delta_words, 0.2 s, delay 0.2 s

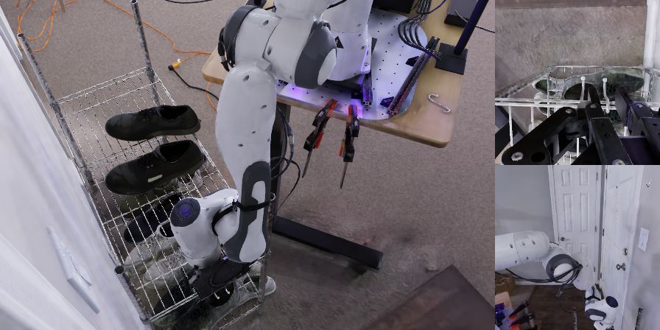R -80 1159 439, 16 98 -8, -85 10 -52, 22. Camera 863, 0 81 58, 100 0 0

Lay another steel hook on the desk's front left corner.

R left 8 down 2 away 1 tipleft 1 open 1
